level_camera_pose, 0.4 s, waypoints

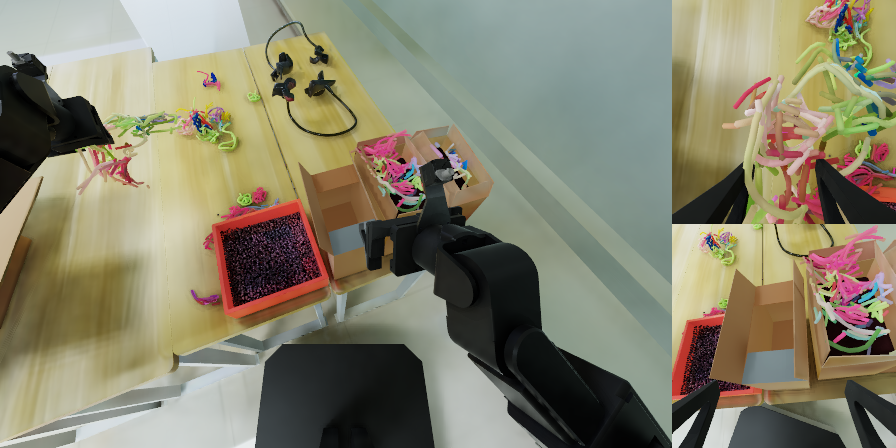R 88 349 196, -34 63 70, 94 18 29, 99. L -458 344 372, -22 86 46, 91 2 40, 47. Base. Camera 623, 0 87 49, 100 0 0
R522587299466563570594518529099 L386586343478586546591502540047 B500500500

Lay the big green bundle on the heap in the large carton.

R522587299466563570594518529100 L363573345464580547583504556041
